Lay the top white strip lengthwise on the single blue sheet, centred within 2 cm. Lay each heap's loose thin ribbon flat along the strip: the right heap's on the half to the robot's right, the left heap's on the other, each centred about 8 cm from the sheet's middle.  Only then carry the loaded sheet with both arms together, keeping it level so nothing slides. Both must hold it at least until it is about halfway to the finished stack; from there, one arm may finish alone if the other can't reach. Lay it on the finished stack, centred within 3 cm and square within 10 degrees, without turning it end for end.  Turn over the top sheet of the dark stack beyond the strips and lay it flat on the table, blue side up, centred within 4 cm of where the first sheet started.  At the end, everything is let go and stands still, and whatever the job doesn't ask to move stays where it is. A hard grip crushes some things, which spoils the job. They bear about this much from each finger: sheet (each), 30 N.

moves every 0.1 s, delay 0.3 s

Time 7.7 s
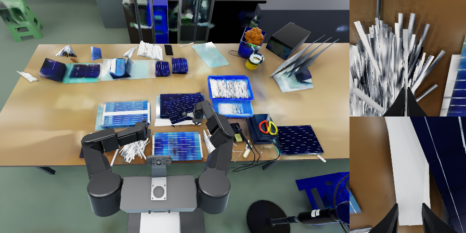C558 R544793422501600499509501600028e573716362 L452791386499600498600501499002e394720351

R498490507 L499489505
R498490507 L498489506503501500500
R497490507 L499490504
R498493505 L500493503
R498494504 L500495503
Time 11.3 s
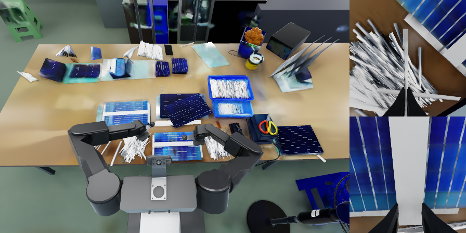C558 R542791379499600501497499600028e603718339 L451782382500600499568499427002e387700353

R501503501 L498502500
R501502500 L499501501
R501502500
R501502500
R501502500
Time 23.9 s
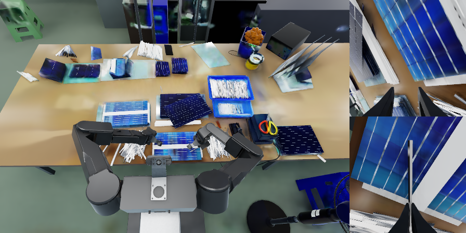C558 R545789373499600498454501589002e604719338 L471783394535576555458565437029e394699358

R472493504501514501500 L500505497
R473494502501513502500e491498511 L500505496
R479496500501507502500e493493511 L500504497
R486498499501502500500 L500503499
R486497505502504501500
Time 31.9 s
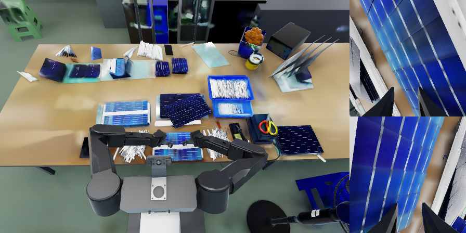C558 R535792396475575561471434569029e607717336 L487791395533575558459566437029e406712361

R501505474497498499500 L498505473497502500500
R502505474497498499500 L497505474497502500500
R502503475498498500500 L496503475497502500500
R503501476 L496502476
R504494479497499499500 L495494480
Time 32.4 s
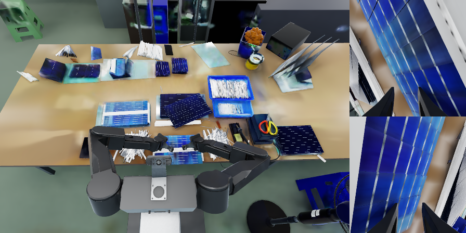C558 R534792389474575561471434569029e609718332 L489791387534575557460566437029e406714359

R505486484 L495486486
R506478487501500500500 L493479488501500500500
R509472491505501501500 L492473491504500498500e482494494
R511477481509501502500 L491478481507500495500e476505487
R511485470512501503500 L489483473510499492500
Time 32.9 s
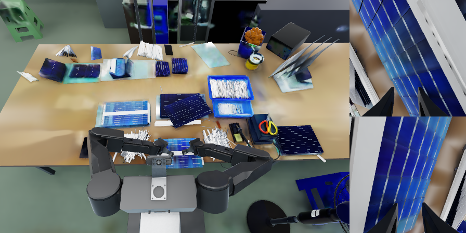C558 R533791380473577558469436571029e611717329 L489791378535577553458564436029e404716358

R510495467505500503500 L490497466503500494500
R510496467506500503500 L488500464503501496500
R510491471511501504500e513500470 L487494470509500494500
R512497465507501503500e512500469 L485499464505500494500
R513498465508501503500 L484504460504500495500
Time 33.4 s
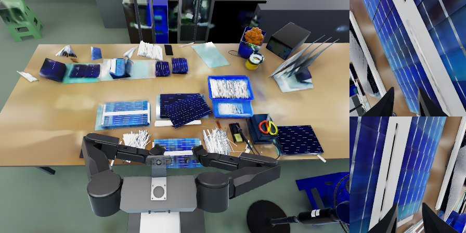C558 R535786369469567568473426561029e617716320 L487785368541566563463575445029e397722352

R513492471512501503500 L486498465509500494500e480524470
R514497468509502502500 L486500466506499495500e480523468
R514503464507501502500 L484503465504498495500
R514499468510501503500 L487494471509499493500
R519504471508502500500 L485498471507499495500
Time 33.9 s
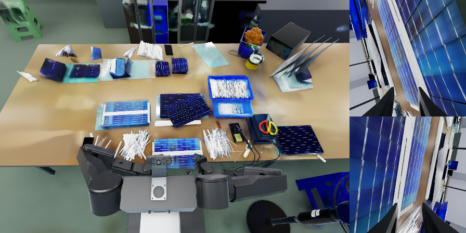C558 R537784353464549579481413546029e620719309 L484785351548550572471587460029e391732341

R518509473508502500500 L484508469506499495500e484518464
R516507480511501501500 L486508477509499494500e485517464
R513510486508501500500 L484513488506496498500
R507514496509501501500 L487514502509497498500
R504511503512501503500 L491510509512498495500
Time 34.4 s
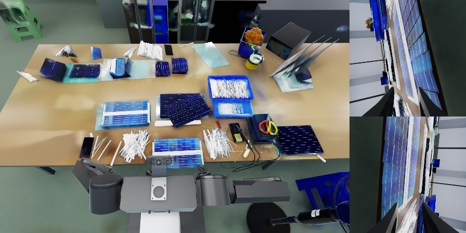C558 R540784337460531586490405529029e620724301 L482784334555530578484595474029e387743327

R506514505510502501500 L491517508508497498500
R508511506509501500500 L496514504507498498500e503509489
R507508507508501501500 L498508507508499497500e503507492
R507508508507502501500 L496510508506498498500
R505507507508501501500 L496509508507499498500
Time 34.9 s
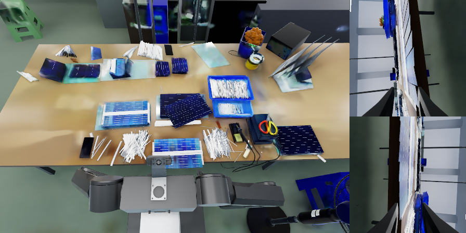C558 R541789332459515590496401515029e616732297 L479789330556515582492599487029e387749318

R505504507506501500500 L497505508505499498500
R506505507505501499500e497506495 L496506508504498499500
R506502507507501501500e496506494 L496504508506498498500
R506503507505502500500 L498503508504499499500
R505501508502502499500 L497502507
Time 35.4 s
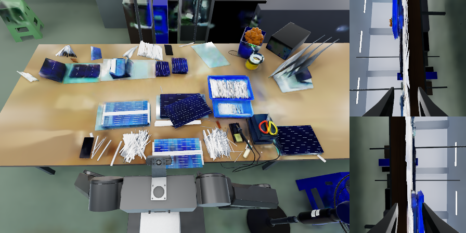C558 R541793332459505591500400505029e613738295 L479793330556505583498600496029e390753315

R506497508 L496498508
R506496507 L496498508
R506496507 L496498508
R506496507 L496498508
R505496506 L496498508
R504497505 L497498505
R503498503 L498499504
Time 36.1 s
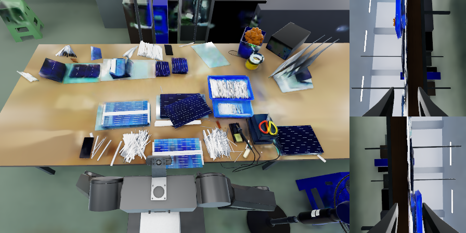C558 R541794332459501591501400501029e611740294 L480794330556501583500600499030e391754314

R503498503 L498499504
R503498503 L498499504
R502498503 L498499503
L498500501
hold
hold
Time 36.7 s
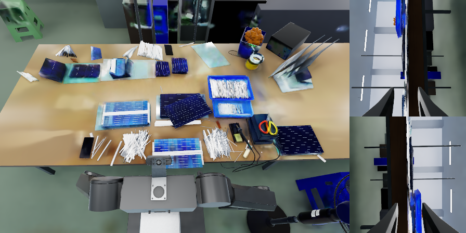C558 R542794333460500592501400501029e612740294 L479794332556500583500600499030e391754315

hold
R498500504 L502500503
R497500507 L505500506
R493499514 L510499514
R490500517 L514499517
R488498515 L516497515
R486499509 L515498511
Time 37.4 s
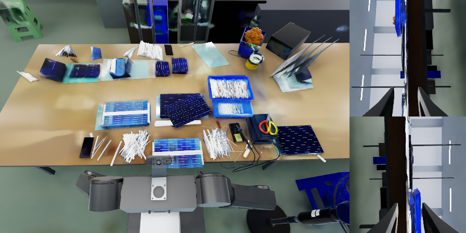C558 R543794336461500592500400501029e612740295 L479795333555502584499600499030e391754315

R485501505 L512499509
R486500505 L512499508
R488500505 L511498508
R488500504 L511499506
R487500502 L509499505
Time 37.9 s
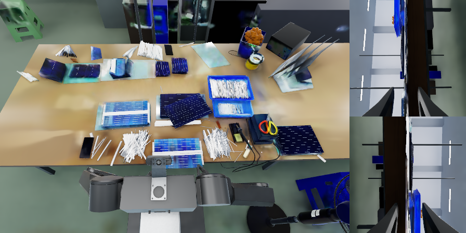C558 R542794343461500592499400500029e611740298 L482794340555501584499600499030e393754319

R488500501 L510499505
R488501501 L510499506
R489500500 L510499504
R489501498 L508499502
R490501497 L506499500
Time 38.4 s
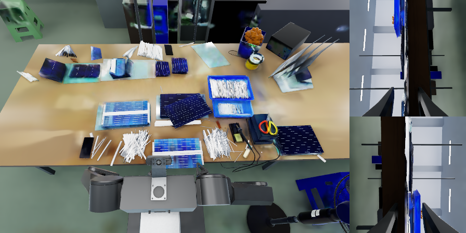C558 R541794346461500592499400500029e611740300 L484794343555501584499600499030e395754320

R490501497499499502476 L506499500500500499476
R490501497499499502476 L506499500500500499476
R490501497500498502488 L505499499500500499488
R492500498 L502500499
R493501498 L503499499
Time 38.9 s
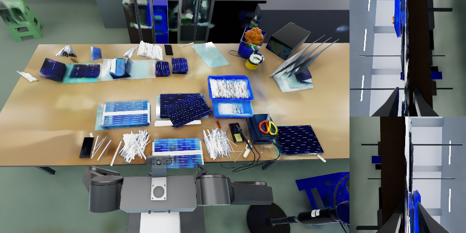C558 R540794346461500592499400500010e610740300 L485794344555501584500600499010e396754321

R493500497 L503499498
R494500497 L504498498
R494499497 L504498498
R494500497 L504498498
R494499497 L504498498
R494500497 L504498498
R494499497 L504498498
R494500497 L504498498
R494499497 L504498498
R494499497 L504498498
R494499497 L504498498
R494499497 L504498498
R494499497 L504498498
R494499497 L504498498
R494496498 L503495498
R494493498 L503491498
R491480500 L500480501
R489467502 L498467502
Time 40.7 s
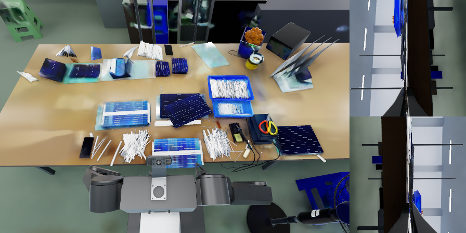C558 R540794347461500592499400500002e610740300 L485795344554501584499600500003e396754321

R485458507500499503500 L494456507501502497500
R481456511500499503500 L490455511500502496500
R474462516501498503500 L483462514500502497500
R472468518502498503500 L481468516500502497500
R475476516502499503500 L484476513500502497500e479481499
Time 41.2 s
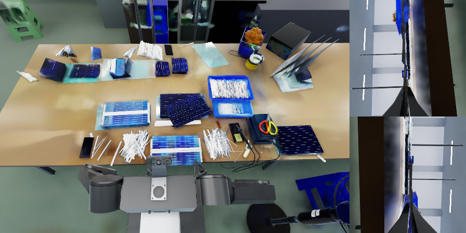C558 R536786349462502592498400502003e612737302 L482786347553502585497600500003e390749323

R472483518501499504500 L481482515e480482496
R469487521501498503500 L477487516500500498500
R469487522502498503500 L478488517
R469488524502498503500e483516511 L478490519
R469492524501498503500e481517511 L477495520501500499500
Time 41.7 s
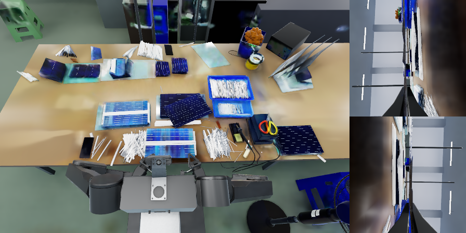C558 R527777356461502592498400502003e611737306 L472778355554502584498600499003e380739324

R468494523501499503500 L476497520
R470497525 L475498521
R474498527 L471499523
R474498527501499501500 L471499522501499501500
R474499527 L471500521e489489494
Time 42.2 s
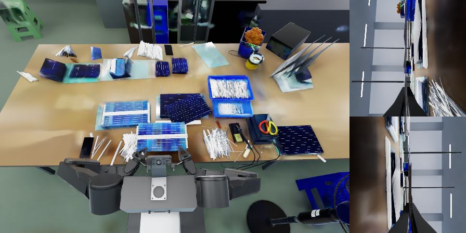C558 R512774367459501591500400501002e602744313 L460775365553501585500600499003e374730324

R474499527 L471500522501499501500e490489494
R473498527 L470500521
R474499527501499500500 L471500521501498502500
R474499528 L471498522
R475499527 L472498522
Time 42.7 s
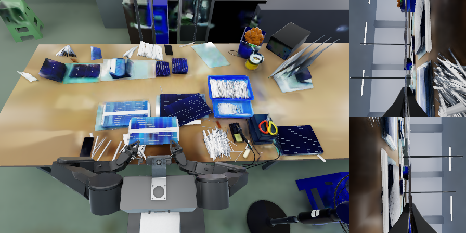C558 R497775380457501591500400501002e590750323 L446775377552501585501600499003e369723323

R474500527 L471500522501499501500
R474500528500500500500 L471500522
R474499527e473506512 L471499521
R474498527500500501500e472505512 L471498521501499502500
R474500527 L471499522
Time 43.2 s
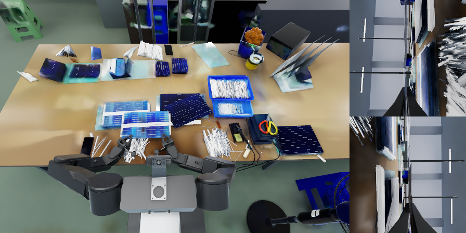C558 R485775390456500590500400500002e578753330 L433775387551501586501600499003e367720323

R475500527500500500500 L472499521e497498496
R475499528 L472498522501499501500e498500497
R474500528500499500500 L471499521
R475505526 L473504517
R478506527 L475504519499499501500
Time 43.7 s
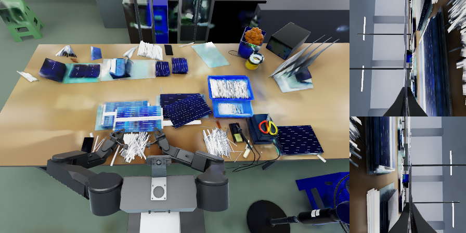C558 R469774403455500589500400500002e563754338 L418774400550500586500600500003e366717324

R479506530498502499500 L476505522498499501500
R486504524497502499500 L483503517
R488505524496502499500 L484502517497500500500
R486508524494502500500 L483507518494500499500
R486510523492502499500 L485508517494500500500
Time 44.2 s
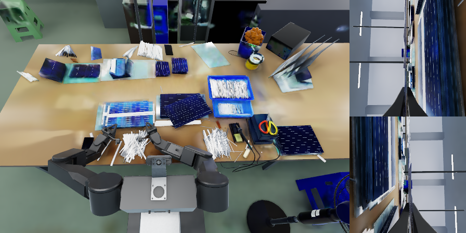C558 R455776413452502588500400502002e547752344 L404776409548503588500600497003e367717325

R491509519491502499500 L488507514493500500500
R499507513494502499500 L496505508494501500500
R503505509496502499500 L499503505496501500500
R505504506496502500500 L502502502496500500500
R505501506497502500500 L503500501
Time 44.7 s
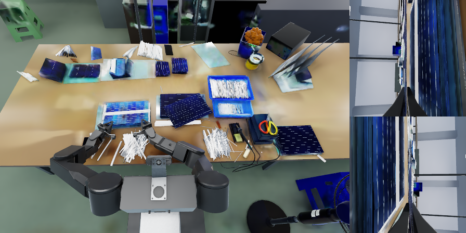C558 R446779421452513587499401514002e537749348 L395780416548512587501599485003e368717327

R506500506495502500510 L503497500496501499509
R506499505492502499510 L503497499493501499509
R506496505491502500515 L502494500491501499514
R508493508491502501510 L496494499490500500510
R511498510490503500509 L492497498489499500509
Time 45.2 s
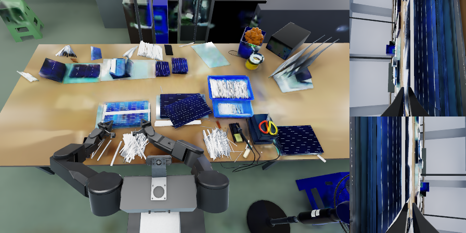C558 R445781421452522585497403523008e536748349 L396781418548519586502597478008e368715328

R512502509488503499500 L493500496488500500500
R513503509487503499505 L496501496488500500505
R511501509488503499500 L494501497487499500500e494489496
R510501509489503499506 L495501497487500500505
R508502508488502500505 L493498499489499500500
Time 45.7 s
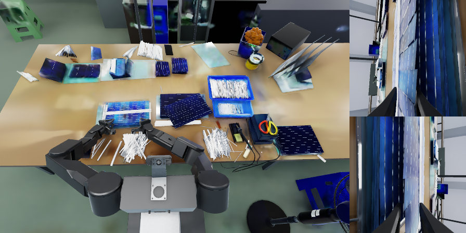C558 R444782421452540578495410543024e536745351 L397781419550535580505591458023e366709329

R508503508487502499506e500487510 L492496501489499500506
R511504510487503498500e499485511 L492498501488499500500
R513505508490504497500 L492501497490499500500
R512508502491504498500 L491503493492499501500
R511508492494503499500 L494504484494500501500
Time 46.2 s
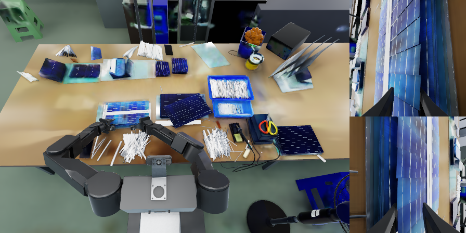C558 R444782421452557566493422562031e535741355 L398783418551552569506577437031e366704330

R512505487497503499500 L495501478
R513499481 L494496471
R520501479 L492495467
R538501488501504499500 L492490465
R548499494503504498500 L491485464
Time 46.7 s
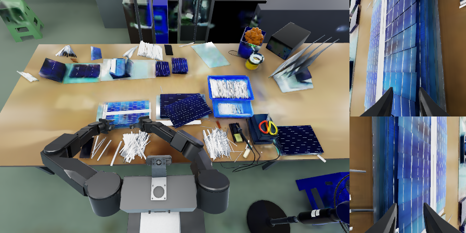C558 R443781417454564562492428569032e536740355 L398782414552557564507571430032e364701329

R539502499502503498500e533503494 L494490473
R539504503503504498500 L493488478
R543505503504504496500 L494486478
R552506503505504495500 L491481473
R557511504505505495500 L489485476
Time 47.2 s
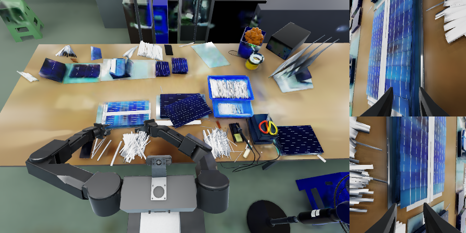C558 R454779412455563564493426567032e547744352 L395777403551557564508571430032e357695318

R554511501505504496500 L493488481
R551509500505503496500 L497490483
R552508501505504495500 L496492488
R552507501505504495500 L494496492
R552507500505504495500 L496498494
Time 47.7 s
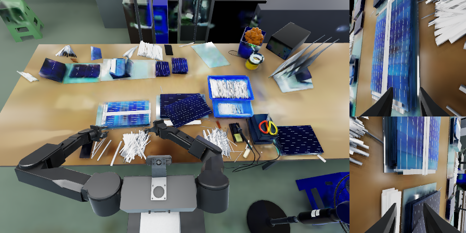C558 R472778413460557572492420559032e562744348 L393770395552558563507571430032e354690310

R553508500505504495500 L496499495
R553508500505504495500 L496499495
R553509499504504495500 L495499495
R553508499504504495500 L495499495
R554507500505504495500 L496500496
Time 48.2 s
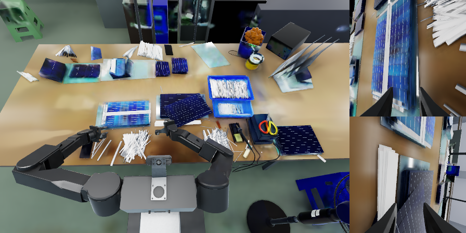C558 R490777414465550579489414550032e577742343 L393769393552557563507571430032e353689308

R553507499505504495500 L498501497
R554508499504505495500e528496476 L500501498
R553508499504504495500e527495476
R552506500504505496500
R541504501503505496500
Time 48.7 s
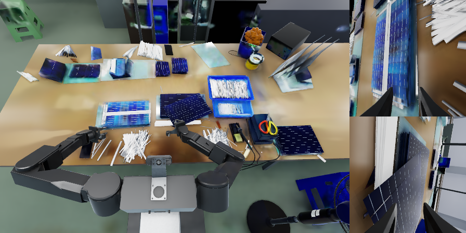C558 R509778415469544585486410541032e589740337 L392769392552558563507571430032e353688307

R536506503502504497507
R533509503501503498507
R540512505500504497505
R543514505500505496500
R538512505500505496500
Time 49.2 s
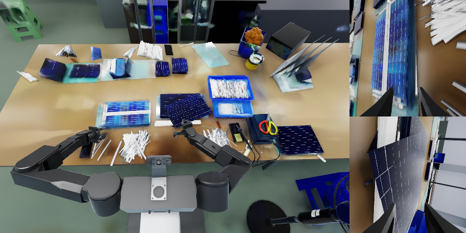C558 R520778415470538587485408535037e596738331 L392769392551558563507571429032e352688307

R532510503500505496500
R529510503500504496500
R529510503500504497500
R531511504499504497500
R531512503499504497500
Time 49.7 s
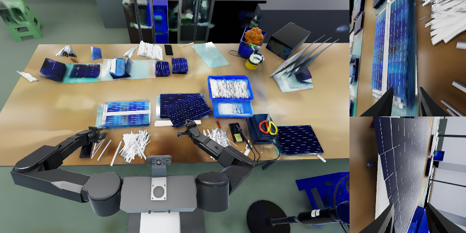C558 R526780417471537588484407534039e598737329 L392769392551558563507571429032e352688307

R531510504499505497500
R527509502499505496500
R525508501499504497500
R523506501499503497500
R524507501499504497500
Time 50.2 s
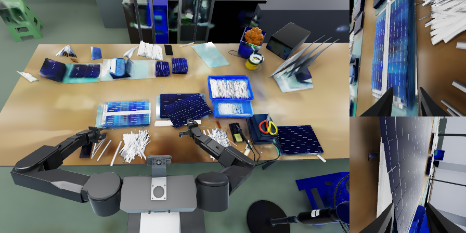C558 R529782418471537588485407534039e599737329 L392769392551558563507571429032e352688307

R524506501500504497500
R523506501499504497500
R518505500499503497500
R508502501
R502501500
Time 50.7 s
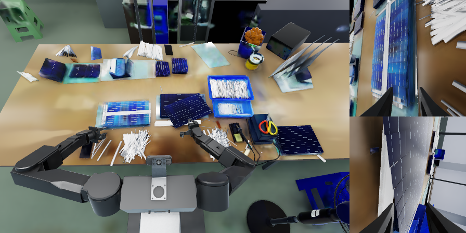C558 R532783418473537589484407534039e599737328 L392769392551558563507571429032e352688307

hold
hold
hold
hold
R500501502
